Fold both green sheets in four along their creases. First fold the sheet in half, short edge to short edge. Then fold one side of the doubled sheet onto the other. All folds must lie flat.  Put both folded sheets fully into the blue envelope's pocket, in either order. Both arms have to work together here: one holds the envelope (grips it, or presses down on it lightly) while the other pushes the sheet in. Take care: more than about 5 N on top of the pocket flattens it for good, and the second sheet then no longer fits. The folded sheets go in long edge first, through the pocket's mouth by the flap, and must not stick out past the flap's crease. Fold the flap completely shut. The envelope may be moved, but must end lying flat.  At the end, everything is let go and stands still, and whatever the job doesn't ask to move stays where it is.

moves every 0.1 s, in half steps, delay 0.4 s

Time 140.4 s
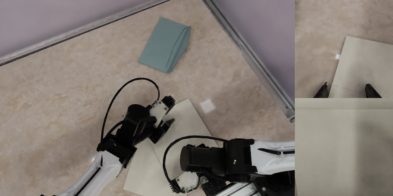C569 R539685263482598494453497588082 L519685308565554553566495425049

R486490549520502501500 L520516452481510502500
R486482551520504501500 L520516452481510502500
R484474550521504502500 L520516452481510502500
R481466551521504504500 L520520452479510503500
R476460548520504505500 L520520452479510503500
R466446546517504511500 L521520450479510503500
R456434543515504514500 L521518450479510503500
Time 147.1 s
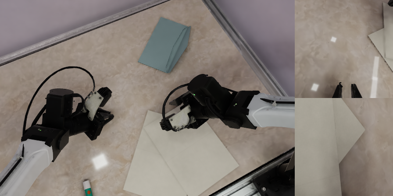C569 R523679311445580523460451577051 L473679305563567540568479429012

R475494501499490515500 L506418501526512488500
R477492497499490515500 L512418504526512488500
R478492495498490513500 L514420507524512488500
R480494495498492513500 L518418509526512488500
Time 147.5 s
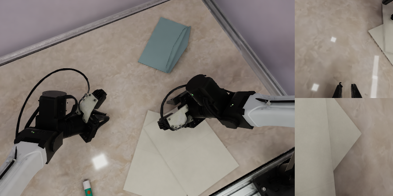C569 R522680313443579524461449576051 L470678304563567540567479429012

R481494493496492512500 L518418509526512488500
R481494493497492510500 L516420508526512488500
R483496494496490509500 L515424510523510489500
R483496494496490509500 L511440510520508492500
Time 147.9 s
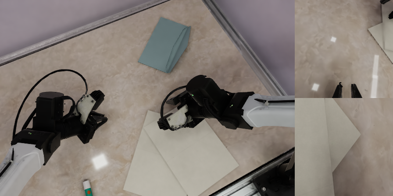C569 R521681313442578524462447576051 L469678303563567539567479429012

R481496493496490509500 L506466505512504495500
R484496492496492507500 L502496501
R489496495497494505500 L499512497
R493496496 L497516496495498502500
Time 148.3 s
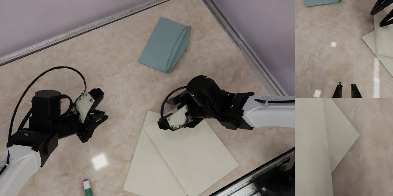C569 R521681313441577525462447575051 L471671304567561542563482425012

R496496498 L498514499
R497496501 L498514499
R499496502 L498514499
R498496504 L498514499
